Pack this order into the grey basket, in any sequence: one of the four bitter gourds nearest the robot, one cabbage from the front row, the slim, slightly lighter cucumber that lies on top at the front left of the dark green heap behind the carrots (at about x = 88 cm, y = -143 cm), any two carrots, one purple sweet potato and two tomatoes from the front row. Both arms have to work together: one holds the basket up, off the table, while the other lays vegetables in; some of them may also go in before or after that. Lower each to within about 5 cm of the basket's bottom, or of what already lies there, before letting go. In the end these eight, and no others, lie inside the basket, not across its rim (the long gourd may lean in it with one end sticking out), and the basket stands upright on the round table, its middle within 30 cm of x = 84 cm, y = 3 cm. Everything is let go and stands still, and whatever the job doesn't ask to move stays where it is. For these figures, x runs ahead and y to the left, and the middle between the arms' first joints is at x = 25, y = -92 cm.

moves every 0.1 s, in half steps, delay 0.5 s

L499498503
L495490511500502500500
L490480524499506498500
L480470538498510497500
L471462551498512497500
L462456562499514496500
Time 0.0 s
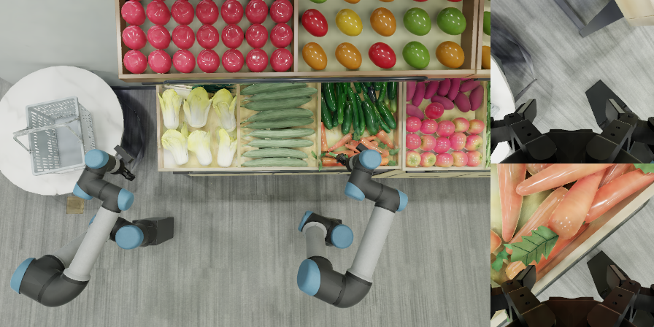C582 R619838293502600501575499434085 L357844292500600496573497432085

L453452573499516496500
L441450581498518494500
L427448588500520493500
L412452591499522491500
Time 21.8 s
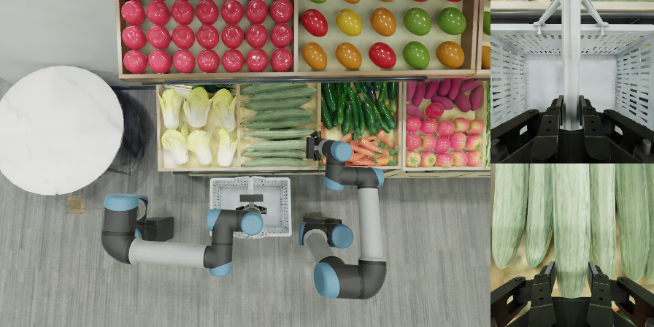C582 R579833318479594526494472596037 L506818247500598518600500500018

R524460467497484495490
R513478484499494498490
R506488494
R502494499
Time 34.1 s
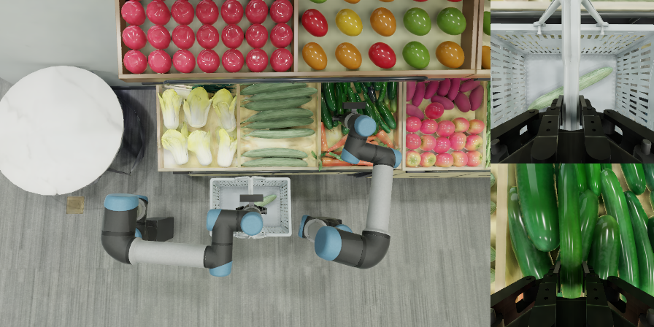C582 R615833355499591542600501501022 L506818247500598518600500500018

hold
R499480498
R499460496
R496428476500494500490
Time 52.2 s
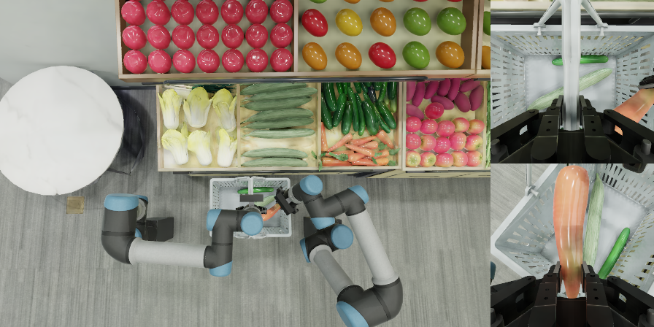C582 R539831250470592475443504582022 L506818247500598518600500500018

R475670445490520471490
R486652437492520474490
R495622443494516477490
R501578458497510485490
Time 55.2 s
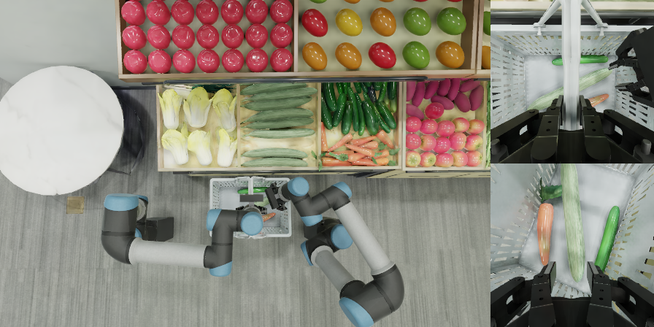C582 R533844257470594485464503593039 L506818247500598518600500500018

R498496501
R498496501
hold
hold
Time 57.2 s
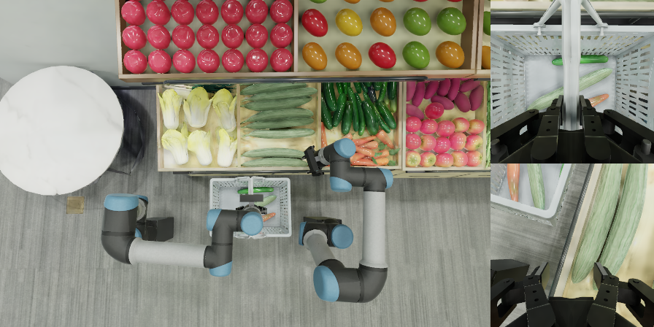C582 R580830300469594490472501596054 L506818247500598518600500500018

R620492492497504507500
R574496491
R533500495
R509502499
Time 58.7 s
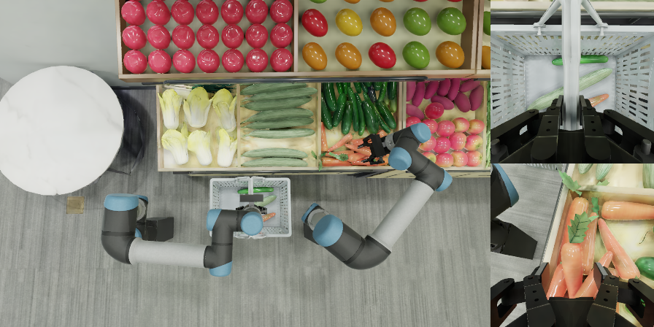C582 R633827307460591487477504597054 L506818247500598518600500500018

R481530496497498507500
R482532495
R482532495
R486526497
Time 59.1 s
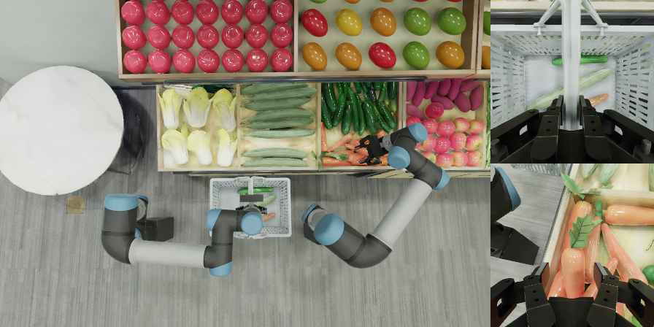C582 R631831306456588484475505597054 L506818247500598518600500500018

R486524497
R486526497
R487520499
R493508500
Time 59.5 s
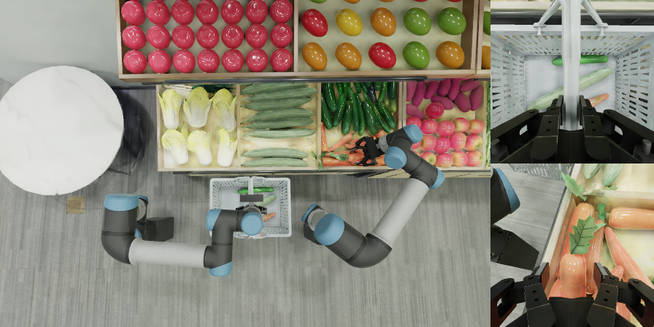C582 R629837305454587483474505596054 L506818247500598518600500500018

R496500501
R497500499501498502460
R497500499501498502460
R497500499500500500460
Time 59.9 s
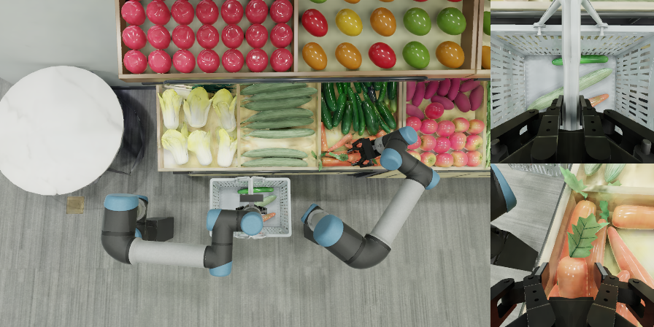C582 R627841305454587483474505596054 L506818247500598518600500500018

R498500501500500500462
R498500501500500500468
R500500500500498500469
R500500500498500501469
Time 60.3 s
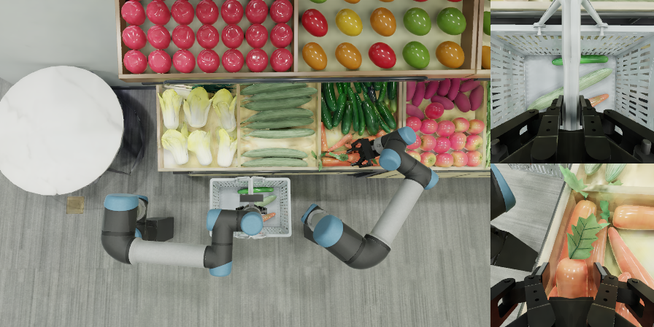C582 R626841305453587483473505596038 L506818247500598518600500500018

hold
hold
hold
hold
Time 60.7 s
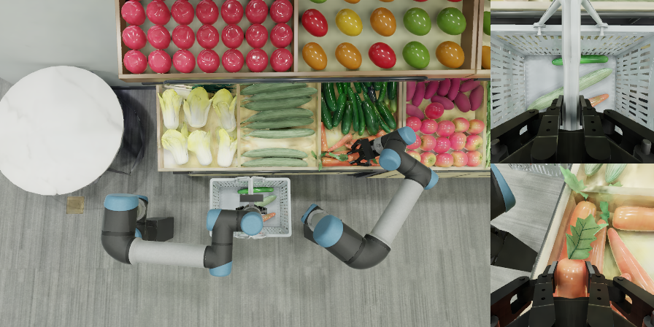C582 R626841305453587483473505596031 L506818247500598518600500500018

R486490497
R471480493
R451460487
R438446484502500499490
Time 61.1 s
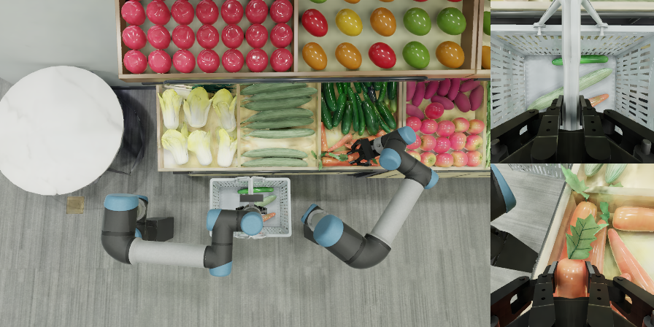C582 R626841305453586482473505596031 L506818247500598518600500500018

R445420479503500493490
R456404477503500491490
R473400477504500488490
R478410478503500491490
R487432485504500492490
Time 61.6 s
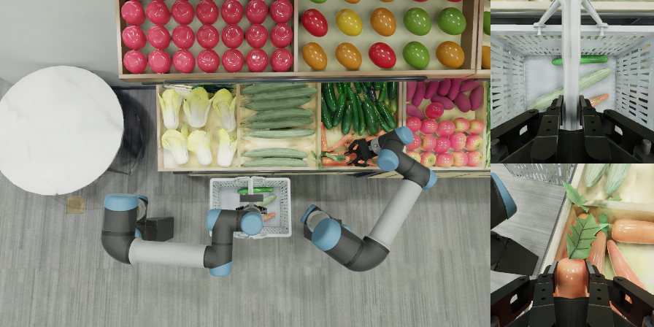C582 R619835303453586482473505596031 L506818247500598518600500500018

R489450488503500493490
R496474493
R498488497
hold
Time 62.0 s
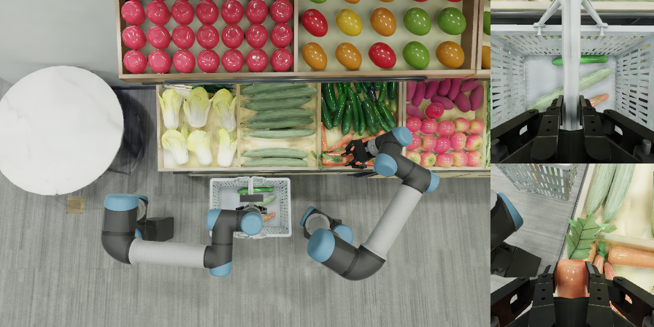C582 R612819299458589484473505596031 L506818247500598518600500500018

hold
R487500499503500501490
R454502500507494500490
R404504497516486502490
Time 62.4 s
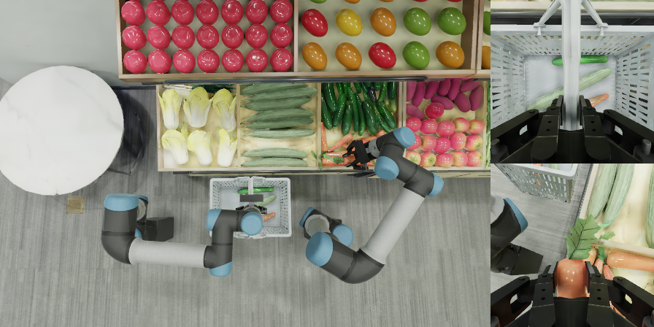C582 R611813298460591485473505596031 L506818247500598518600500500018

R354506487524478503490
R319508467529474507490
R297508441531468510490
R289504415533464517490
R294502388532462522490
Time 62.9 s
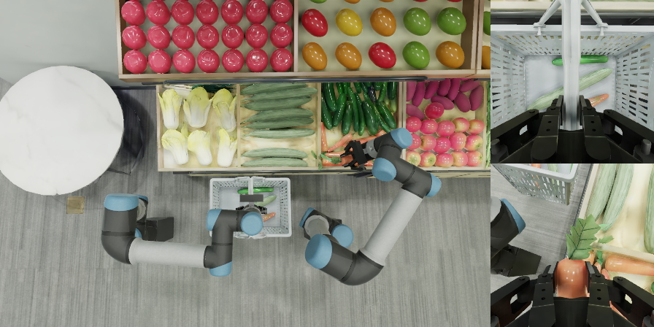C582 R604813298461591487470501595031 L506818247500598518600500500018

R311498366528462524490
R341498356521464524490
R374496363517466522490
R410498384511474519490
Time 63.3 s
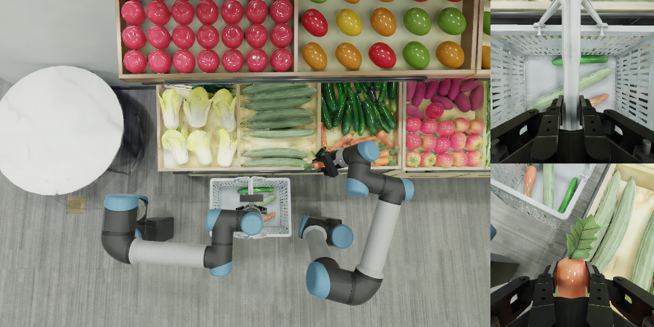C582 R569814289457590497453481586031 L506818247500598518600500500018

R446498423508482512490
R478500464502492506490
R496500491
hold
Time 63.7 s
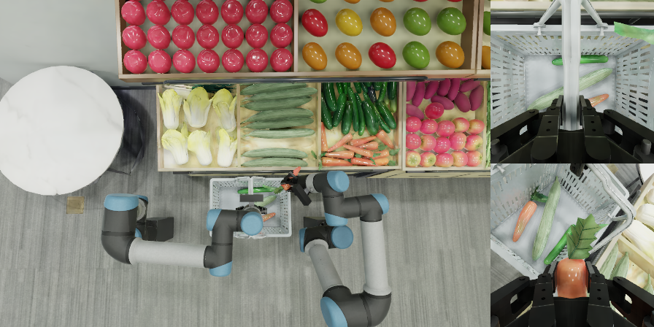C582 R538814264444583498439460569031 L506818247500598518600500500018

hold
hold
R497506499498502501490
R493516500493506500490
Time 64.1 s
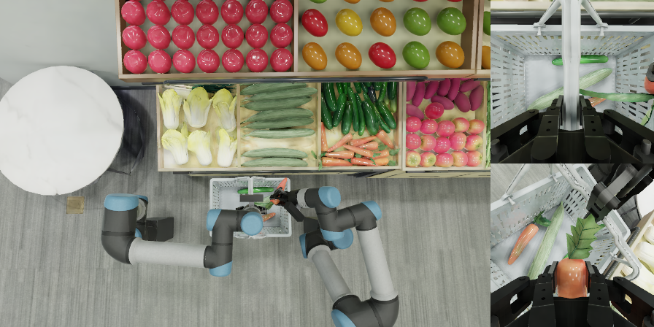C582 R532813255440580496437455563031 L506818247500598518600500500018

R487532499484510498490
R479550495475514495490
R473568492467520493490
R469580487460524491490
R468592481454526490490
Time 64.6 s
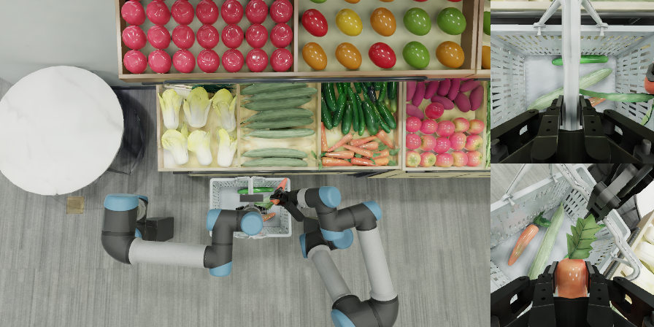C582 R531814255439579496438456564031 L506818247500598518600500500018

R467600472452528486490
R467606465450530483490
R468606456452532479490
R473606449451530477490
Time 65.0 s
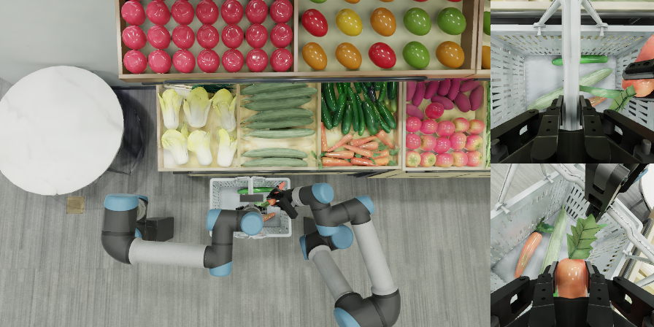C582 R527825253441580488445471578031 L506818247500598518600500500018

R476604444454530475490
R483598442456528474490
R488588443463526474490
R493576447468522478490
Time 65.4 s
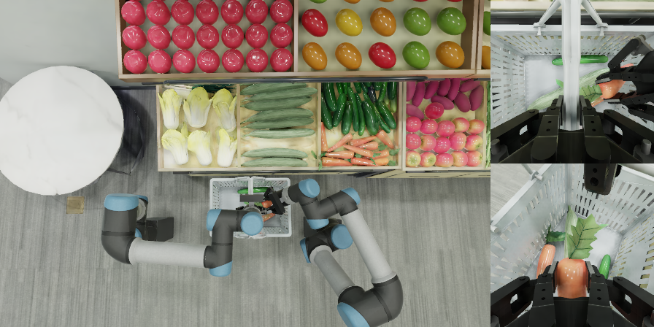C582 R521843248446580474460503591031 L506818247500598518600500500018

R496564452475518481490
R499548462480514485490
R499530477488508489490
R501514490494504494490
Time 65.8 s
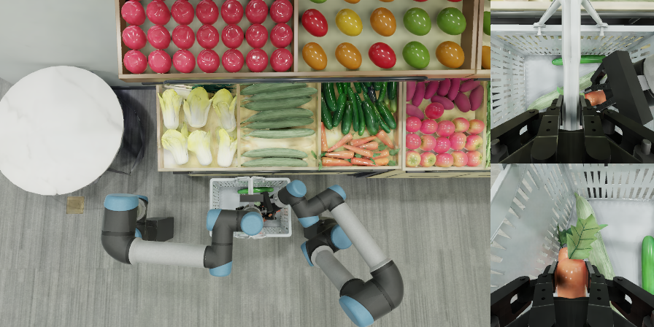C582 R518861237452579461480533592031 L506818247500598518600500500018

R501504497
hold
hold
hold
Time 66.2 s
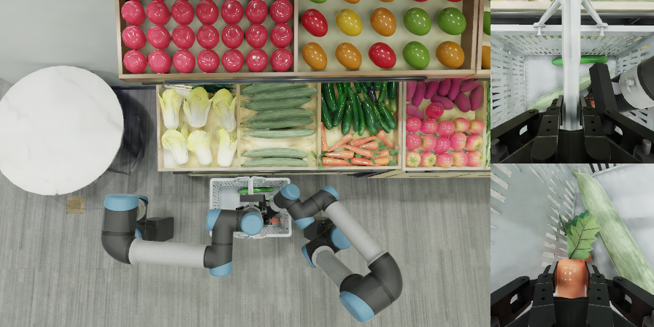C582 R517871230456578455493547588031 L506818247500598518600500500018

R500500500500500500519
R500500500500500500519
R500500500500500500519
R500498500500500500513
R507484510506496501500
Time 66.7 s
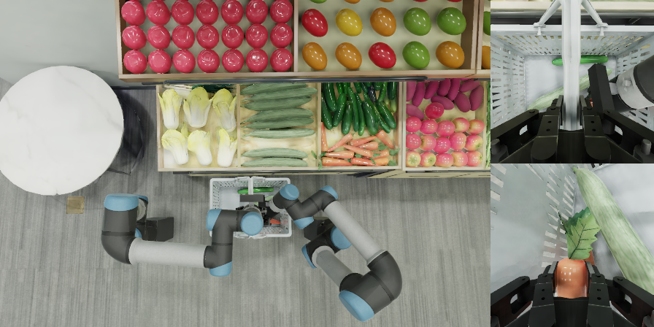C582 R517871230457578454493547588031 L506818247500598518600500500018

R512470521512494504500
R525444541523490506500
R533430553531486506500
R543410558537482504500
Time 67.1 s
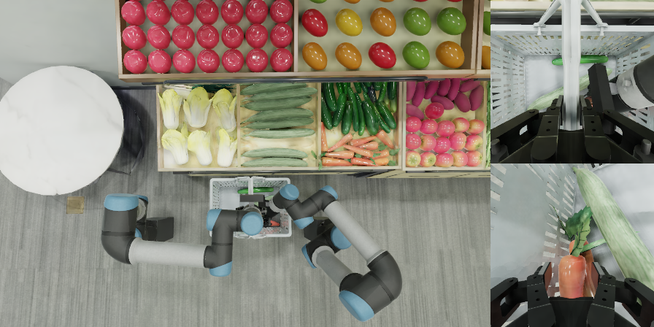C582 R517871230457578454493548588050 L506818247500598518600500500018

R550404553539482505500
R558398543538482503500
R562398538540480502500
R561404526536482500500
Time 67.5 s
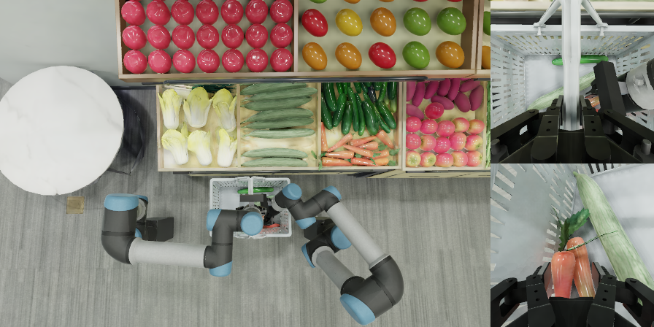C582 R521863236457582461487537592050 L506818247500598518600500500018

R561410519535482498500
R547434509525488498500
R536450507518490498500
R517476503509496499500
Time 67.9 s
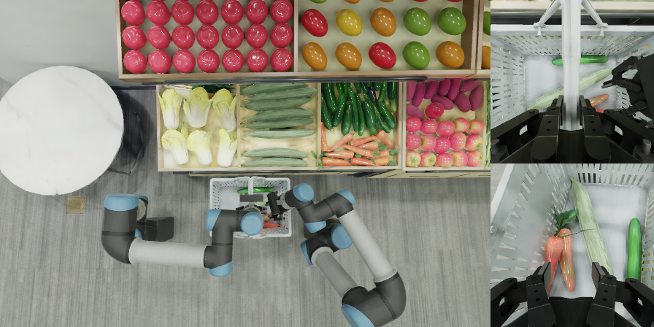C582 R531845244459588477475514596050 L506818247500598518600500500018

R509486503
hold
hold
hold
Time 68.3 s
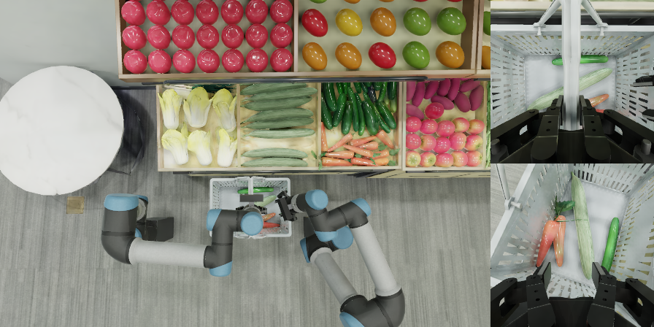C582 R540833246462592489466498594050 L506818247500598518600500500018

hold
R501496512
R506488544502508499500
R515476594503516501500
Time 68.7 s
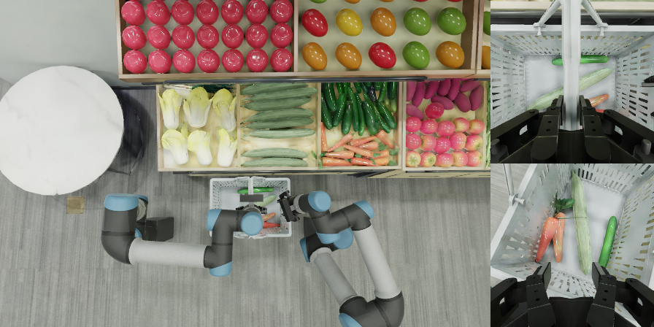C582 R541831246462592490465496594050 L506818247500598518600500500018

R530464646504524499500
R552458692507530500500
R583454728508536497500
R625456754509540496500
R671460766509544496500
R622476671508528497500
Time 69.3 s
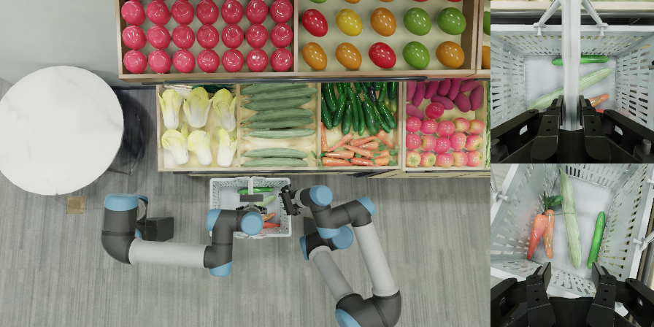C582 R544827260462592495473494596050 L506818247500598518600500500018

R656482667507530496500
R707486679506536494500
R687490656505532497500
R707496633504532495500
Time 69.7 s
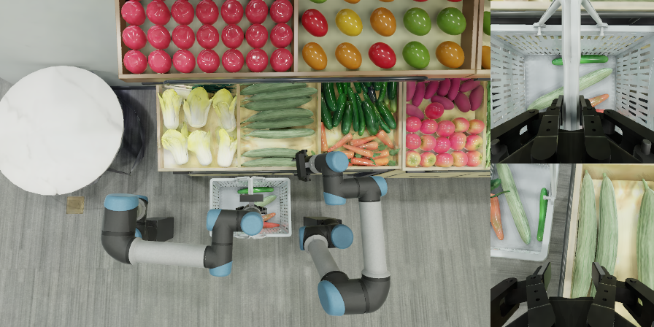C582 R564819304464593509497489599050 L506818247500598518600500500018

R754502623506534494500
R728504607506530494500
R730512574504528495500
R758516558503530493500
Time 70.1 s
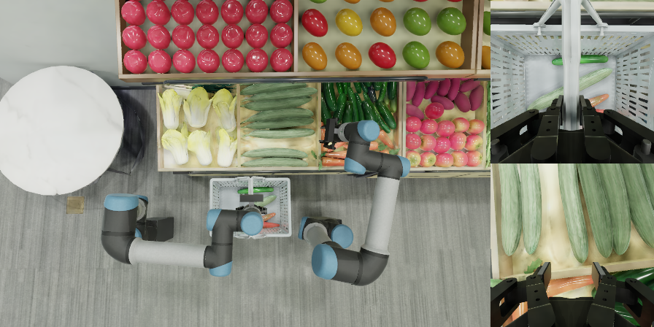C582 R598816336470593520518485597050 L506818247500598518600500500018

R727514547503528493500
R711518520503524493500
R712522504501524494500
R762528495501528494500
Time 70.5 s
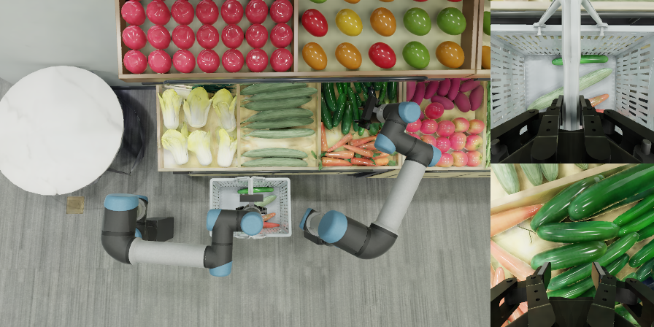C582 R633816353477593527533481593050 L506818247500598518600500500018

R695524485502522496500
R620516485501512497500
R552508491
R514504500
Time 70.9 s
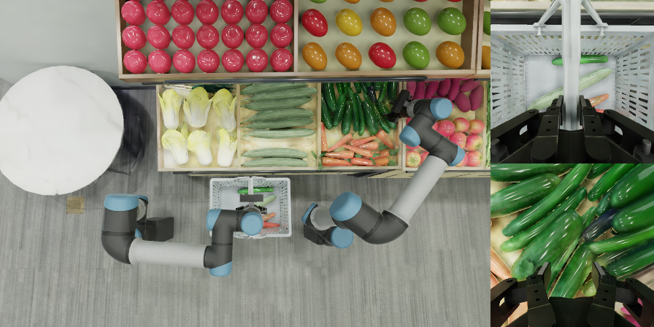C582 R679819359486594532549478584050 L506818247500598518600500500018

R503504501
hold
hold
hold
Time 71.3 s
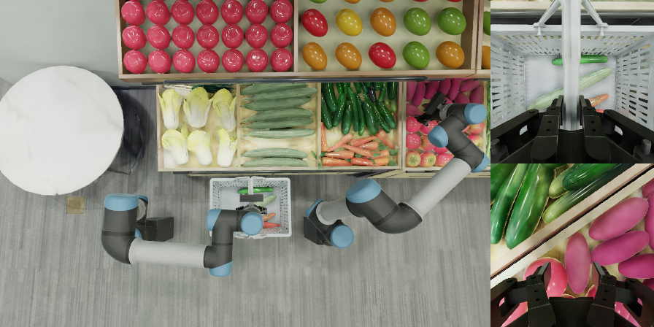C582 R706822357491594533557477579050 L506818247500598518600500500018

hold
R498510508498496501500
R496518515497492502500
R493522519495488503500
R492522520492488503500
R490524521492488503500
R490526521492486503500
R490526521493486504500
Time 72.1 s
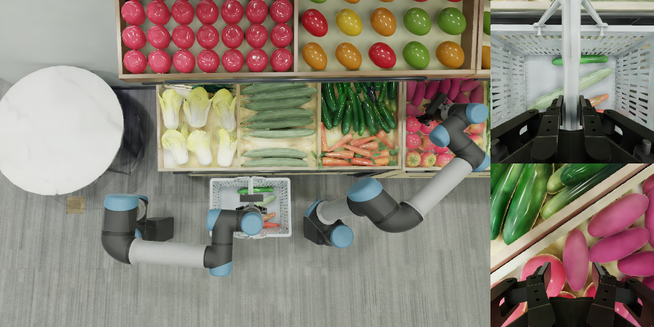C582 R706824358490594532555478580050 L506818247500598518600500500018

R490524521493486504500
R489526519495490503500
R488528515496492501500
R490530514496494501500
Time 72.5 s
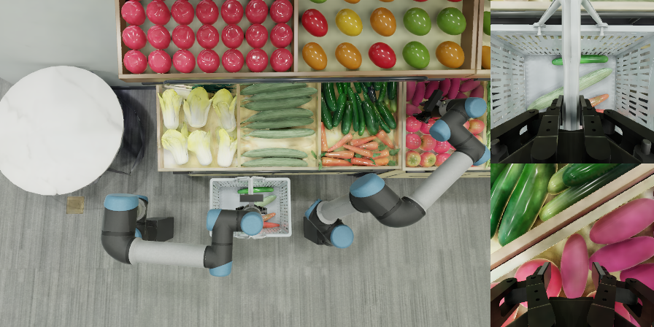C582 R705828361486595528549482585050 L506818247500598518600500500018

R490532514497494502500
R491526511497494502500
R491526508
R490530507
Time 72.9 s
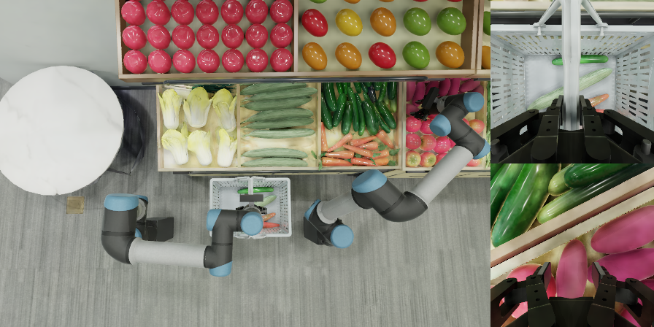C582 R704833364483596523544486589050 L506818247500598518600500500018

R490534507
R492522506
R495510503
R497504502500500500460
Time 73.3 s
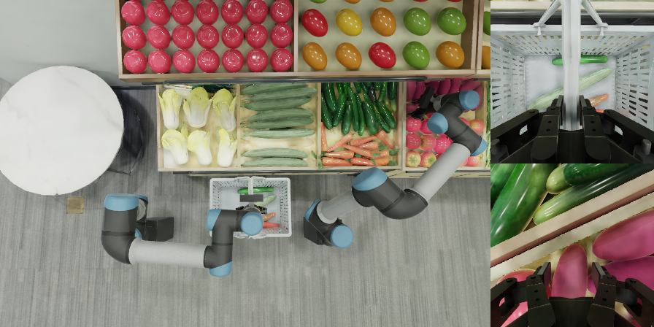C582 R703837366481596521541488590050 L506818247500598518600500500018

R496504501500500500460
R496504501500500500460
R496502501500500500460
R496502501500500500461
